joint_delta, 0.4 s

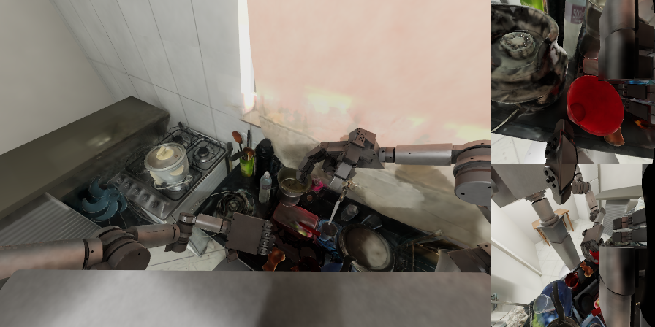R joints 142 -59 51 108 58 -69 -117, 320 -230 483, -77 50 -39, -43 4 90, 107, tips -104 -22 158, -169 -135 148, -148 -159 148, -51 -80 42, -34 -101 42. L joints -116 -118 107 1 90 -54 -2, 269 -8 124, 44 6 -90, 41 -90 13, 91, tips -107 38 152, -157 141 142, -131 159 145, -46 83 41, -29 103 40. Torso joints 121. Base. Camera 36 1 894, 66 1 -75, 1 -100 -1

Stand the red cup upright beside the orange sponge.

R500500500500500500500498t500500500i500500500m500500500r500500500l500500499 L498500489500512501498530t501488504i485515498m483519496r500500500 B500500500
